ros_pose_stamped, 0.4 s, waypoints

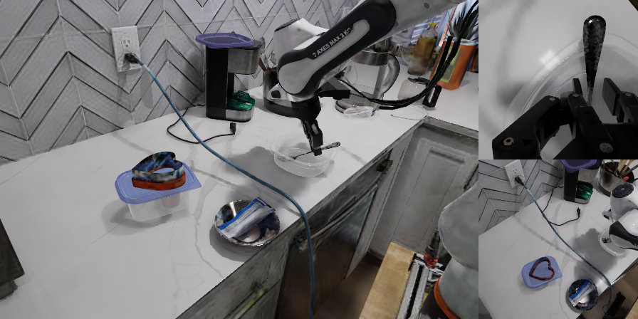R 408 -241 40, -29 -23 -93, -66 75 3, 29. Camera 143 513 470, 48 -70 -53, -80 -60 5
pose: {position: {x: 0.4080, y: -0.2411, z: 0.0404}, orientation: {x: 0.352, y: -0.917, z: 0.055, w: 0.181}}
gripper: {position: 0.0286}

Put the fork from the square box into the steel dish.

pose: {position: {x: 0.4058, y: -0.2438, z: 0.0315}, orientation: {x: 0.353, y: -0.918, z: 0.062, w: 0.170}}
gripper: {position: 0.0278}
